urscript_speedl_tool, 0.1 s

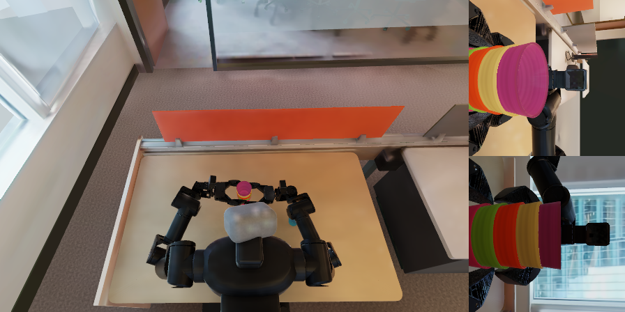R 15 1163 518, -100 -1 -1, -1 -1 100, 75. L 34 1144 518, 98 21 1, 1 1 -100, 75. Camera 1430, -2 84 55, 100 2 0

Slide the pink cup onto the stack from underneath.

speedl(in_tool([0.000, 0.000, 0.000, 0.00, 0.00, 0.00]), a=5) # right
rq_move(162) # right
speedl(in_tool([0.010, -0.001, -0.003, 0.00, 0.00, 0.00]), a=5) # left
rq_move(0) # left
